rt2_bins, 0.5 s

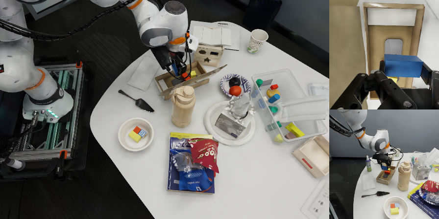R 564 128 118, 6 4 -100, -39 92 1, 60. Camera 468 -508 918, 3 46 -88, 100 -6 0

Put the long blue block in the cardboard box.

0 128 128 127 128 128 128 157
